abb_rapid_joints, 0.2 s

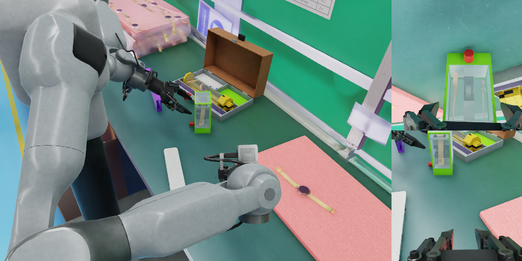R joints 75 -38 -118 109 23 -10 -67, 327 -295 126, 34 69 -64, 90 -44 0, 32. L joints -9 -43 99 -125 108 11 55, 388 43 100, 70 -40 -59, 49 87 0, 88. Camera -64 -776 793, 38 65 -66, 87 -50 0
T_ROB_R: MoveAbsJ [75.0,-37.8,-117.7,108.5,22.8,-10.3,-66.5], vmax, fine, tool0;
T_ROB_R: g_MoveTo 31.7;
T_ROB_L: MoveAbsJ [-8.6,-42.5,98.6,-124.7,107.8,10.9,55.3], vmax, fine, tool0;
T_ROB_L: g_MoveTo 88.2;

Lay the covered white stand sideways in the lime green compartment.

T_ROB_R: g_MoveTo 32.3;
T_ROB_L: MoveAbsJ [-7.3,-45.6,97.1,-120.8,106.1,11.7,55.1], vmax, fine, tool0;
